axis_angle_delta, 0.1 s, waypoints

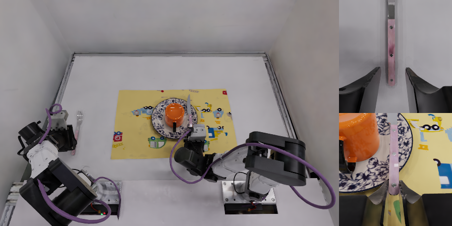R 224 -87 53, 96 2 -28, 2 -100 2, 12. L 196 430 57, 63 4 -78, 6 -100 0, 35. Camera -111 12 851, 49 0 -87, 0 -100 0

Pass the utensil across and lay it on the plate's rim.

right position: -0.1 0.0 -0.2; rotation: -0.03 -0.13 -0.99 0.5; gripper: 0.0
left position: 0.0 -0.1 0.0; rotation: -0.26 0.96 -0.07 0.7; gripper: 3.6
